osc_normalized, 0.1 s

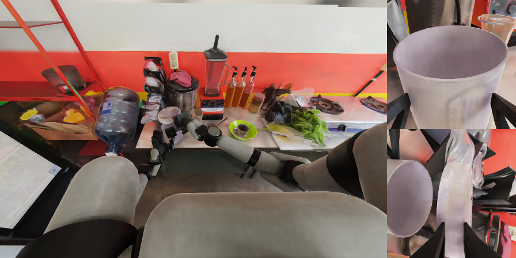R 551 149 212, 66 66 -35, 25 25 94, 18. L 552 203 81, 94 -32 -10, -32 -95 1, 79. Base. Camera 66 60 636, 70 -1 -71, -1 -100 1

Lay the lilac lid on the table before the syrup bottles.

[-0.041, -0.032, 0.047, 0.011, 0.015, 0.016, 1.00, -0.036, 0.023, 0.056, -0.004, -0.012, 0.005, -1.00, 0.000, 0.000, 0.000]
